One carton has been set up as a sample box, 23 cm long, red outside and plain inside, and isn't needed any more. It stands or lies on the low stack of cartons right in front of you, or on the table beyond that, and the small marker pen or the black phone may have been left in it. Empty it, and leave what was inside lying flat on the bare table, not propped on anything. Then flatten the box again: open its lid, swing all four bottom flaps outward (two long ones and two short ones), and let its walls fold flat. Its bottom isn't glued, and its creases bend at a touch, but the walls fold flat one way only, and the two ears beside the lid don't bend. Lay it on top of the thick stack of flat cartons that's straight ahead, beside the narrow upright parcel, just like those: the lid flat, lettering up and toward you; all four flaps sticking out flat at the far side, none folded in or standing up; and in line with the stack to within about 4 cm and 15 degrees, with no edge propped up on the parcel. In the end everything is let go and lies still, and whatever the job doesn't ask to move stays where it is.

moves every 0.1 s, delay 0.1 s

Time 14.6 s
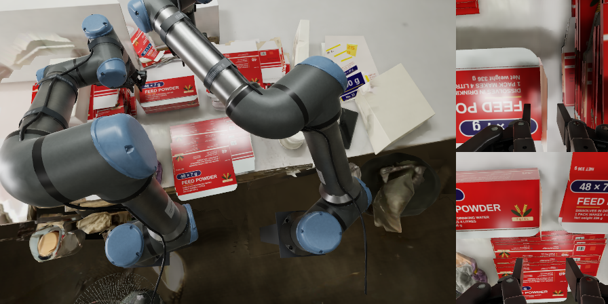C572 R463690394505594466599500514044 L407716385500600499401500486034

L511456492510499502540
L526470480521499502536
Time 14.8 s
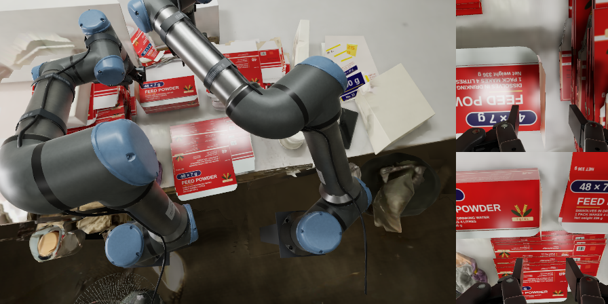C572 R463690394505594466599500514044 L407710384499600503401500486058

L537490473529499504524
L544504466535499504512
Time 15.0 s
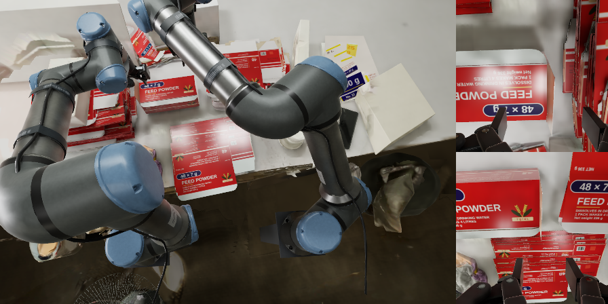C572 R463690394505594466599500514044 L412705381497599516401500485081

L543502467535499504500
L540503468533499504500
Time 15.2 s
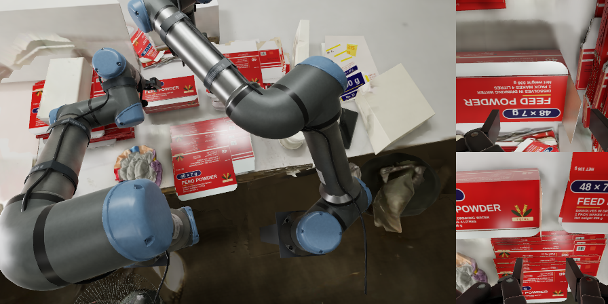C572 R463690394505594466599500514044 L421706375493593537401499484087

L538503471530499504500
L528502479522499503500
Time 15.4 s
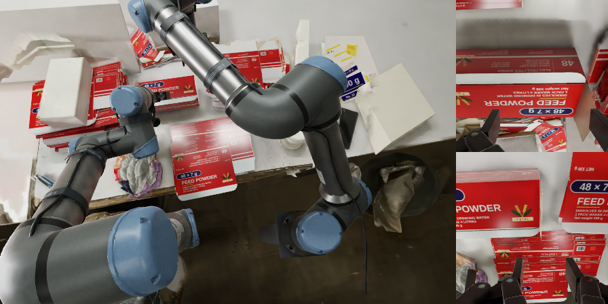C572 R463690394505594466599500514044 L428707369490582556401499483087

L520501485516499501500
L509500493507500500500
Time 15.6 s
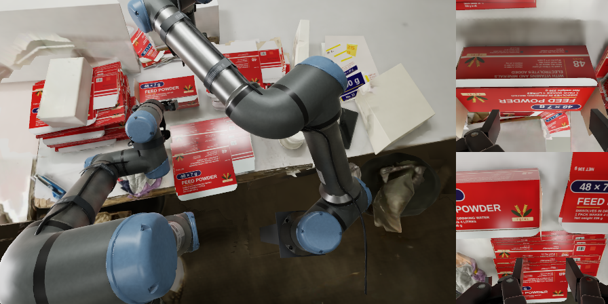C572 R463690394505594466599500514044 L433708365488574566402499482087

L504500497
hold
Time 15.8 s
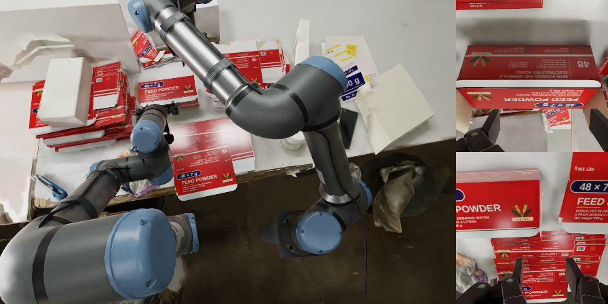C572 R463690394505594466599500514044 L435708364488571569402500482087

L500497501
L500497501
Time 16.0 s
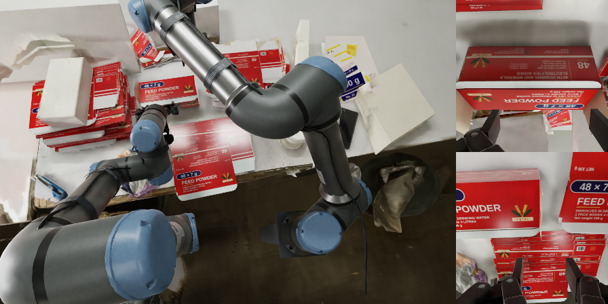C572 R463690394505594466599500514044 L435708364488571569402500483087

L500497501
hold
hold
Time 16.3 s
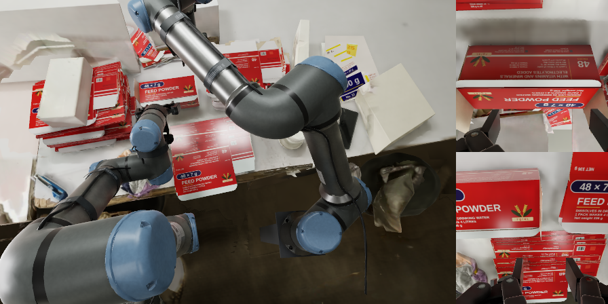C572 R463690394505594466599500514044 L435708364488571569402500483087

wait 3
L500509502
L499517504
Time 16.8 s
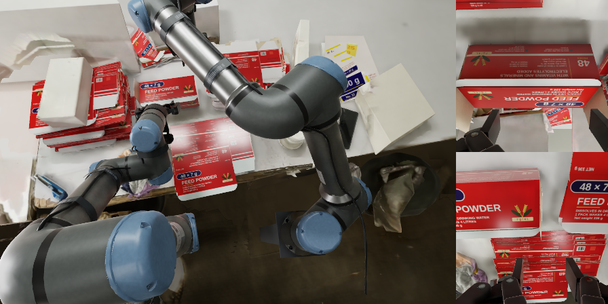C572 R463690394505594466599500514044 L435708364488571569402500483087

L499536507
L498548509
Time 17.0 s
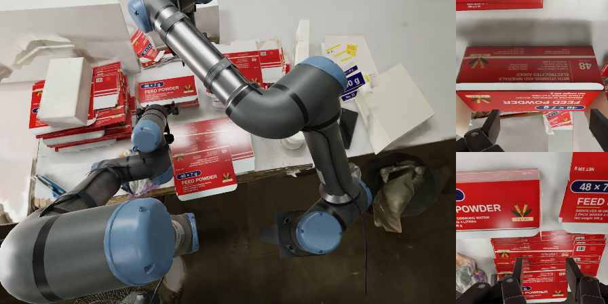C572 R463690394505594466599500514044 L435711366488571570402500483087

L498551509
L499543507
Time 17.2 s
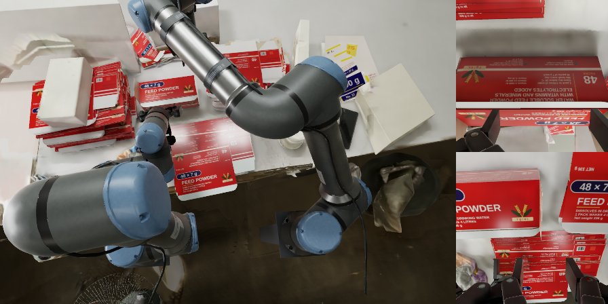C572 R463690394505594466599500514044 L434720367488571570402500483087

L499534508
L499531510
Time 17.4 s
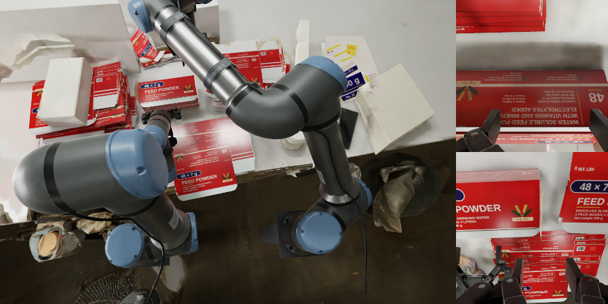C572 R463690394505594466599500514044 L434727369488571570402500483087

L498517516
L498506520
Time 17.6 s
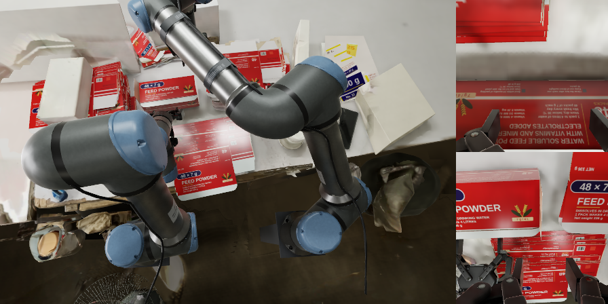C572 R463690394505594466599500514044 L433732371488571569402500483087

L498487517
L499477510
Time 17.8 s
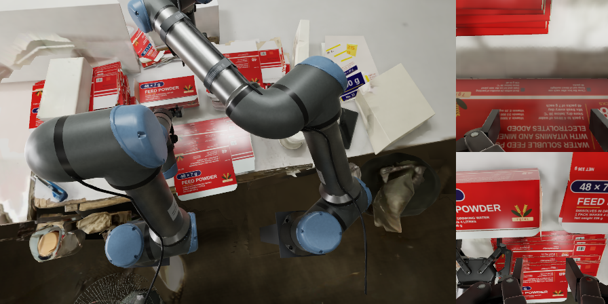C572 R463690394505594466599500514044 L433732375488571569402500483087

L499463506
L500459507
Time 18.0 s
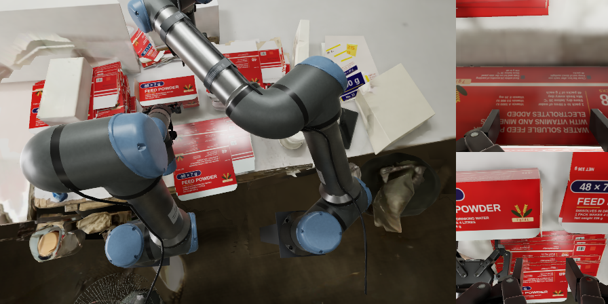C572 R463690394505594466599500514044 L433728376488571569402500483087

L499454514
L498454521
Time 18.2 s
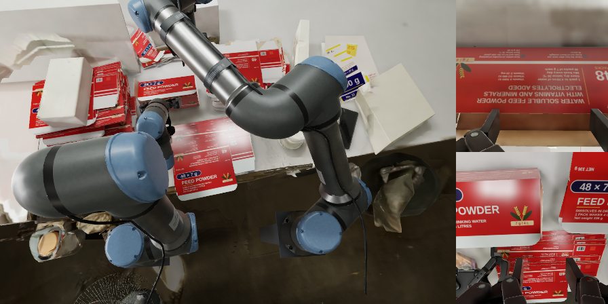C572 R463690394505594466599500514044 L432720378488571569402500483087

L496458532
L496463537
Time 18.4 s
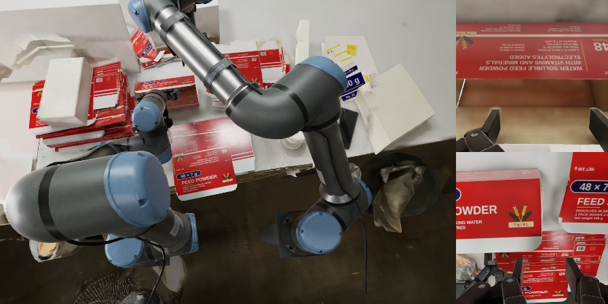C572 R463690394505594466599500514044 L432711382488571569402500483087

L495474544
L494481547
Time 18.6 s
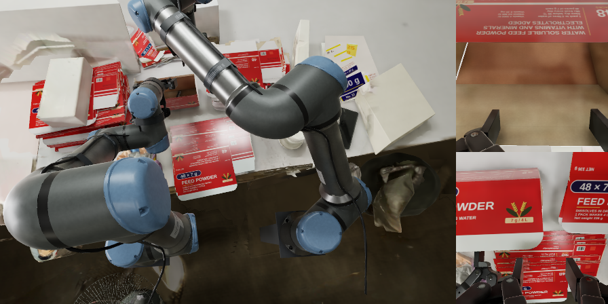C572 R463690394505594466599500514044 L430705390488571569402500483087

L495493540
L497498530
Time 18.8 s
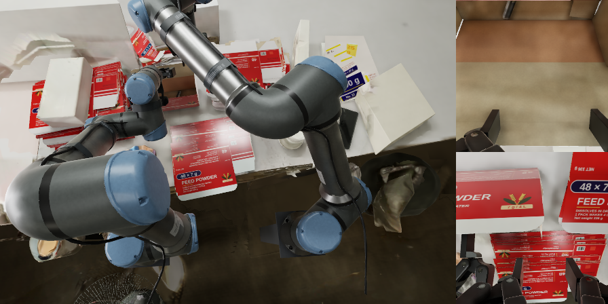C572 R463690394505594466599500514044 L429701398488571570402500483087

R500509500 L499502514
R500519501 L500502506
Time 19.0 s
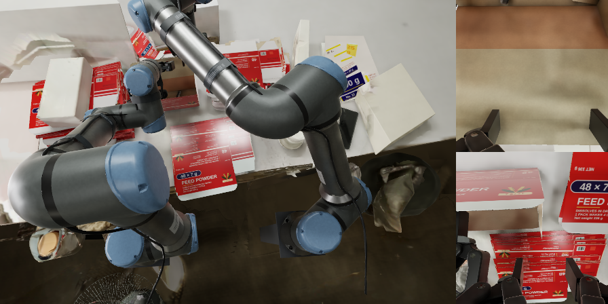C572 R463690394505594466599500514044 L428701403488571570402500483087

R501536502 L498500495497501500500
R501546503 L496497491493501499500
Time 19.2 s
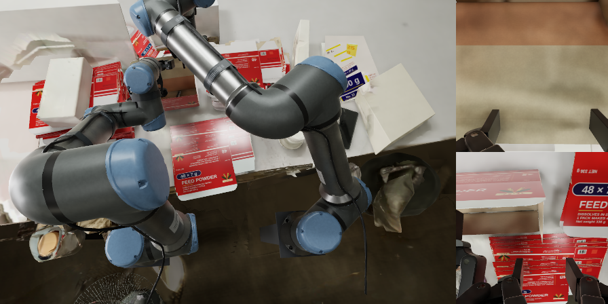C572 R463694394505594466599500514044 L428701404488571569401500483087

R502550502 L490488481485501498500
R502546501 L486482474480500498500
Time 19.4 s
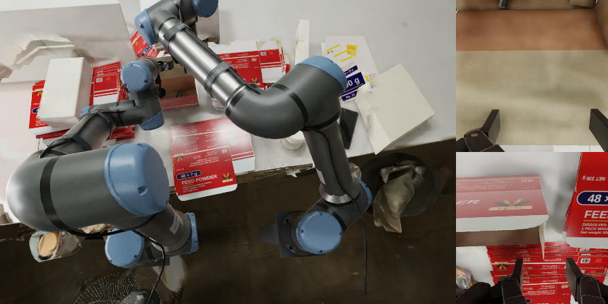C572 R463703395505594466599500514044 L427701401489575565401500484087

R502536501 L483478469476500498500
R501530501 L483480469476500497500
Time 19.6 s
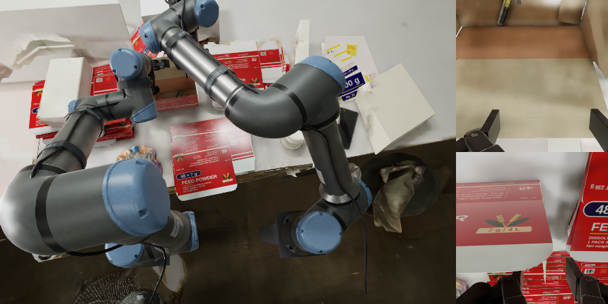C572 R463711395505594466599500514044 L424697396491584554401500484087

R501516500 L486484476482500497500
R501507500 L491489483488500498500
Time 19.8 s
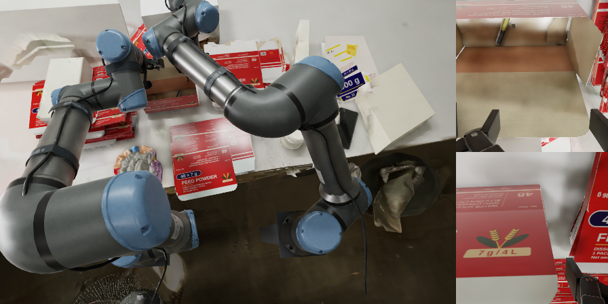C572 R463716395505594466599500514044 L422694391493591541401500484087

L496496493494500500500
L498498497
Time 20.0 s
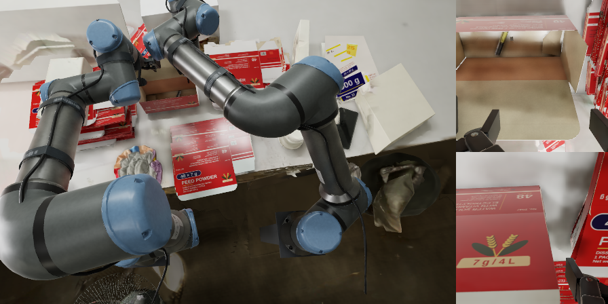C572 R463717395505594466599500514044 L420692388494594535401500484087

hold
hold
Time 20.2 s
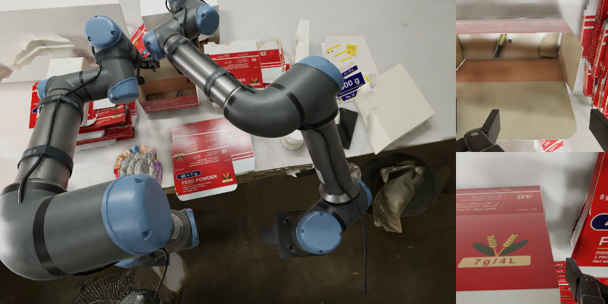C572 R463717395505594466599500514044 L420691388494594534401499484087

hold
R500501500500499500460 L503509500497501499460
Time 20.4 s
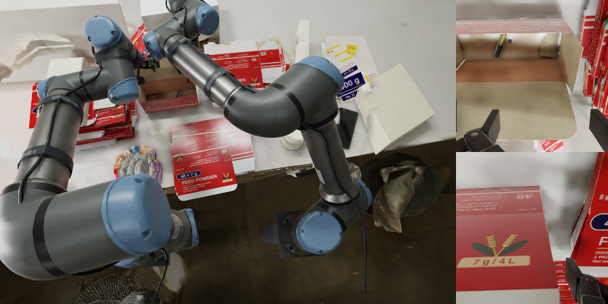C572 R464717395505594466599500514044 L420691388494594533401499484087

R500502500500499500460 L504517500495503498460
R500502500500500500460 L508536502488507496460
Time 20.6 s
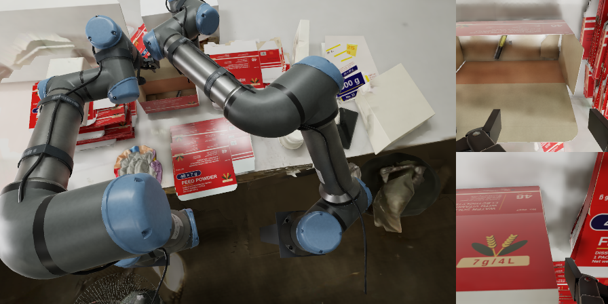C572 R464717395505594466599500515035 L420693388495595532401500484078

R500501500500500500473 L510549502484509494464
R500501499500500500488 L515562503480511493479
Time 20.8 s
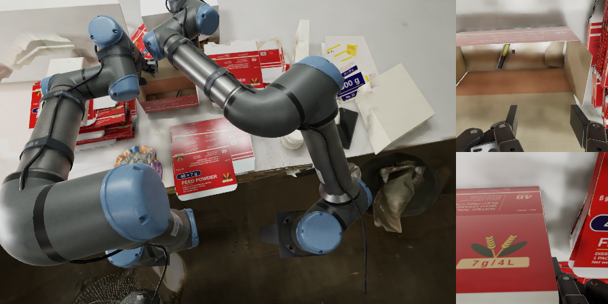C572 R464717395505594466599500515008 L422700388499597525401502489050

L518565502480512493490
L523561503485511495500
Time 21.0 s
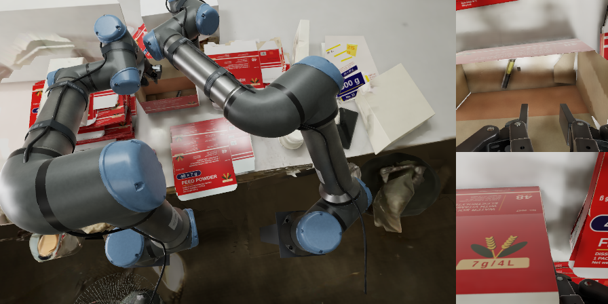C572 R464717395505594466599500515003 L424711388505599512400506495034

L525554504490510497500
L529546504496508499500
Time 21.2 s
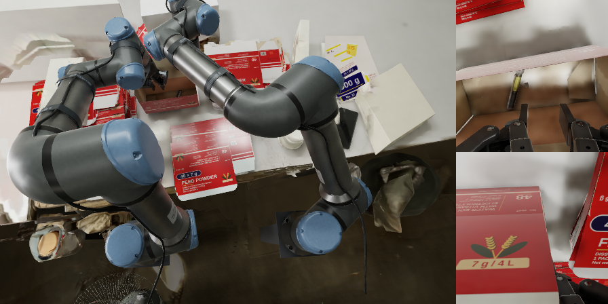C572 R464717395505594466599500515003 L429722389509600502400509502034

L530543505498508499500
L523533503500505500500
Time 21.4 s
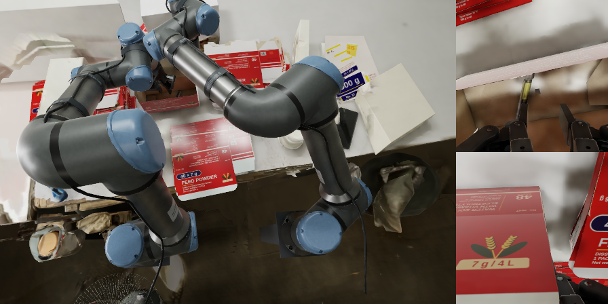C572 R464717395505594466599500515003 L434730390510599499401510507034

L516526501500504500500
L507520499
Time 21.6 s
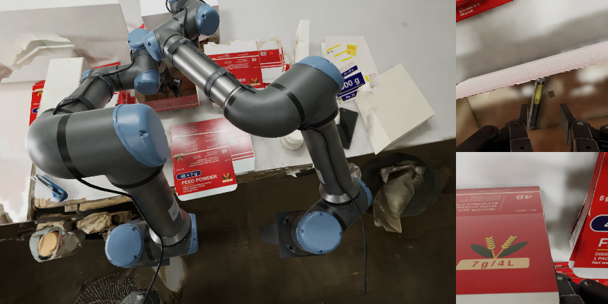C572 R464717395505594466599500515003 L438736391510599499401510510034

L505520499
L502517499
